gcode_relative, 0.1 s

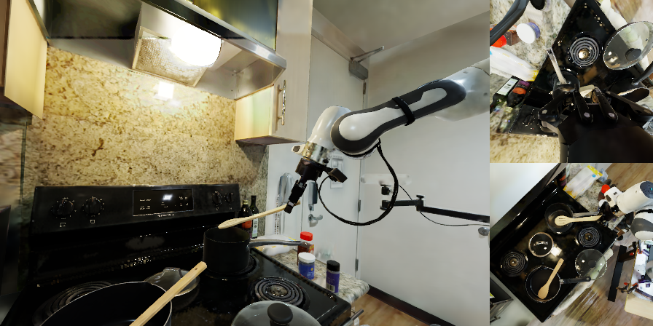R 507 -134 243, 39 7 -92, -17 99 1, 26. Camera 351 498 373, 46 -89 1, -89 -45 5

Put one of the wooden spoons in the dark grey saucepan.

G91 G1 X7.3 Y-5.7 Z-6.9 A-0.3 B0.9 C-0.3 S0.0
